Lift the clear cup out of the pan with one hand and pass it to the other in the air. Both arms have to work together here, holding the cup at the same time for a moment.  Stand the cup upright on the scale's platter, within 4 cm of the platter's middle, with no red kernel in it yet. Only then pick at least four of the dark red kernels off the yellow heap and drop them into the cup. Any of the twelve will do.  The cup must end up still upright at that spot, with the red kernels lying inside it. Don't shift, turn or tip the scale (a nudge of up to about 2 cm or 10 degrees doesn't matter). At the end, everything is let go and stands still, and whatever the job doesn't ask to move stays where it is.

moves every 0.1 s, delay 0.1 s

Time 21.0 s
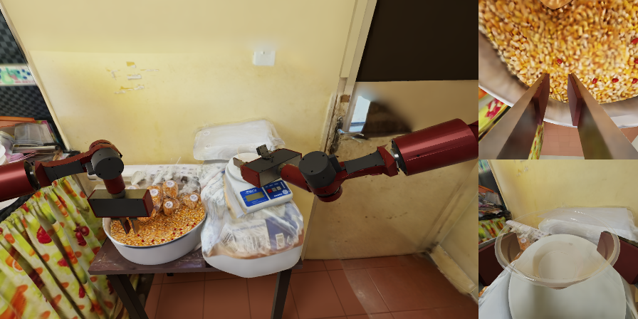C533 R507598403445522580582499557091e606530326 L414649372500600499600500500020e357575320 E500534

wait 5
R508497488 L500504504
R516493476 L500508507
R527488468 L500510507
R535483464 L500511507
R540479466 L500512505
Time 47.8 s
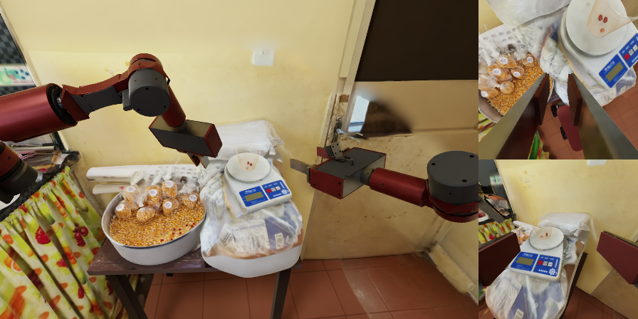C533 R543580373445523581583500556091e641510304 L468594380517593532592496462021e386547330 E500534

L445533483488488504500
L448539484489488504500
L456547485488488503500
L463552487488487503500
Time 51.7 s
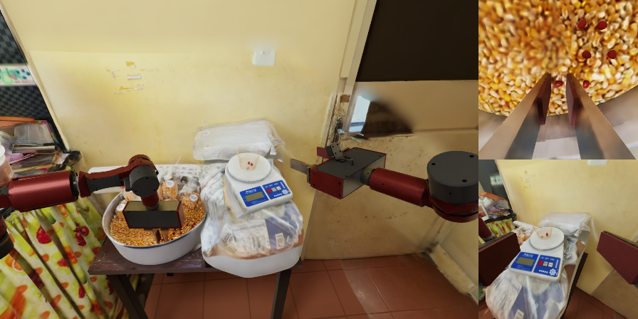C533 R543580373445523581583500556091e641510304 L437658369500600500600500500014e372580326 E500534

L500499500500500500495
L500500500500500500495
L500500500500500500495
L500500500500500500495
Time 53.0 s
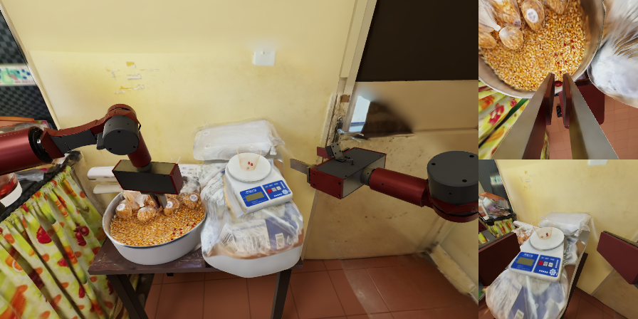C533 R543580373445523581583500556091e641510304 L445618373506598516598497481009e371559327 E500534

L542451516512512496500
L549459517512511496500
L553465518511511497500
L556470519511512497500
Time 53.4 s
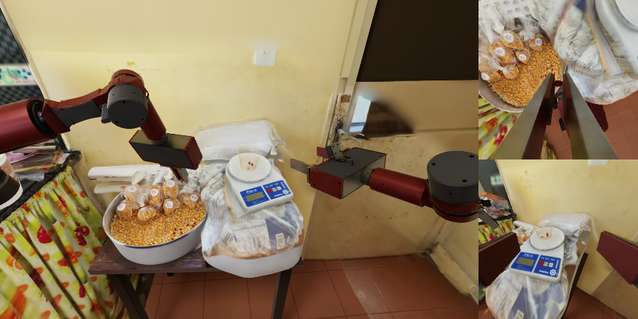C533 R543580373445523581583500556091e641510304 L463598379517594530593495463009e381550329 E500534

L557472519511512496500
L557473519511512496500
L557473519511512497500
L554489523507507498500
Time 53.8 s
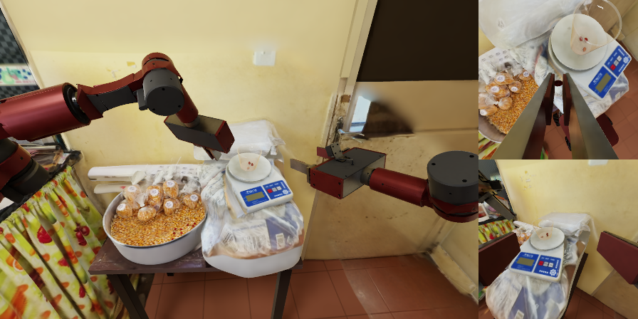C533 R543580373445523581583500556091e641510304 L487586388528587541584499446009e397545330 E500534

L552506526503503499500
L535520522
L520527516
L508518508
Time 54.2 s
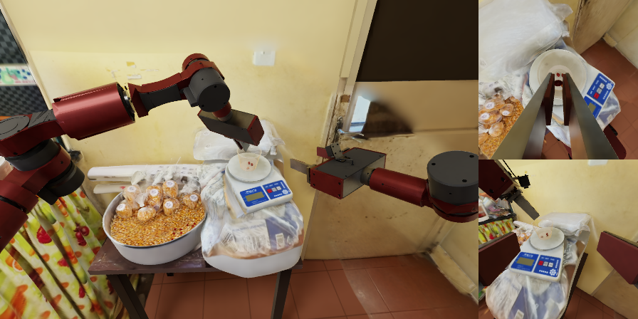C533 R543580373445523581583500556091e641510304 L505588398532584545581500442009e414546330 E500534

L502505501
hold
hold
hold
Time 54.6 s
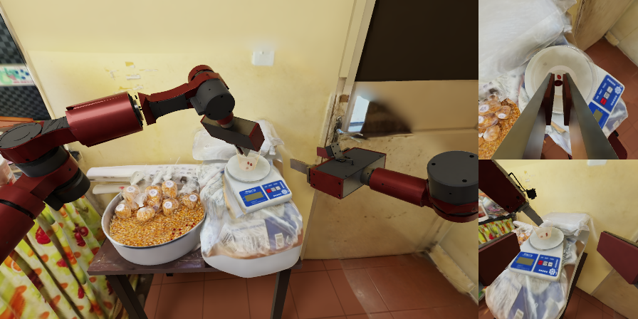C533 R543580373445523581583500556091e641510304 L505592400531584544582500443009e416548330 E500534

L500500500500500500514
L500499500500500500512
L495487493
L490475487
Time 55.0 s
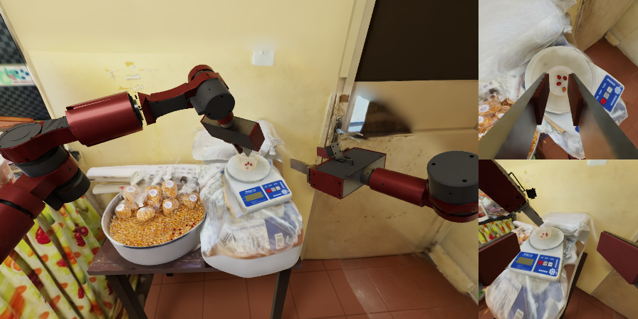C533 R543580373445523581583500556091e641510304 L505591399531584544582500442021e415547330 E500534

L478468481
L467467475
L456476476500499500529
L451486477500499500529
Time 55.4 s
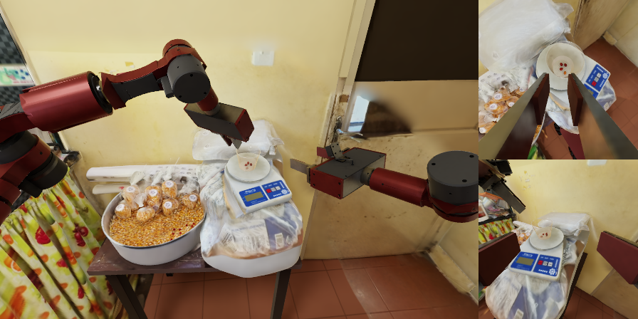C533 R543580373445523581583500556091e641510304 L493577389531584545582500443043e401541330 E500534

L456493482500500500507
L464495486
L481498493
L494500499
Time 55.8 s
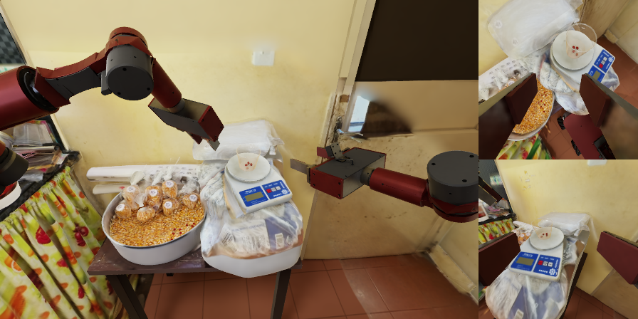C533 R543580373445523581583500556091e641510304 L479575383531584545582501442050e387540329 E500534

hold
hold
hold
hold
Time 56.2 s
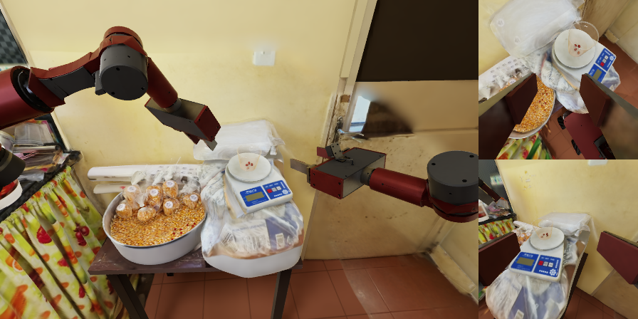C533 R543580373445523581583500556091e641510304 L478575383531584545582501442050e385540328 E500534

hold
hold
hold
hold
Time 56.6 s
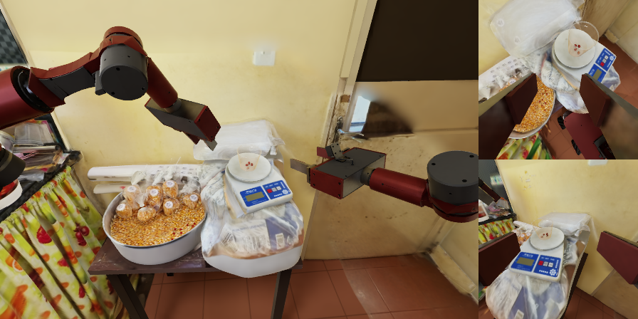C533 R543580373445523581583500556091e641510304 L478575383531584545582501442050e385540328 E500534

hold
hold
hold
hold
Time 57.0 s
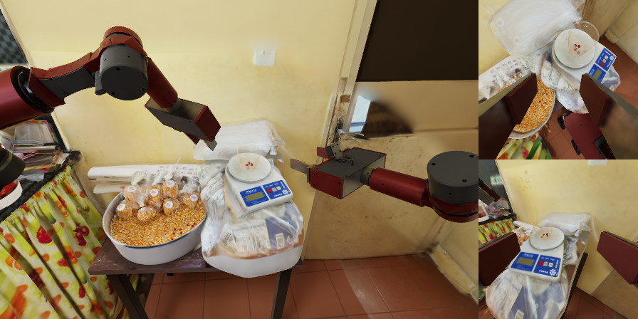C533 R543580373445523581583500556091e641510304 L478575383531584545582501442050e385540328 E500534

hold
hold
hold
hold
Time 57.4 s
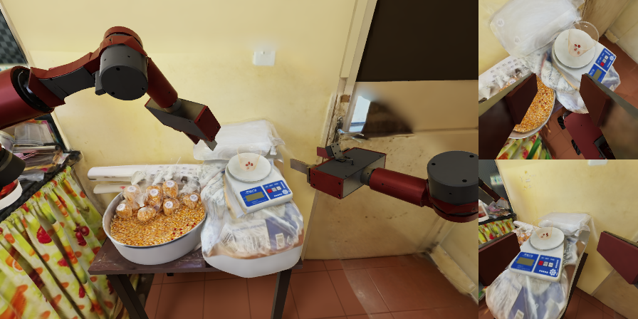C533 R543580373445523581583500556091e641510304 L478575383531584545582501442050e385540328 E500534

done
